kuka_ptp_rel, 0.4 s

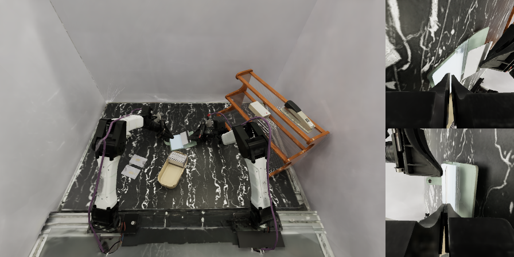R joints 17 133 70 33 -50 56, 432 -20 38, 31 90 -32, 8 -36 -93, 0. L joints -10 136 95 -25 46 -32, 452 90 23, 17 -76 -63, 14 -61 78, 0. Camera -110 -20 812, 62 -2 -79, -1 -100 1

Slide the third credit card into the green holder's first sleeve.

R: PTP_REL {A1 0.48, A2 -0.08, A3 0.04, A4 -0.30, A5 -0.19, A6 -0.06}
R: GRIP(0.0)
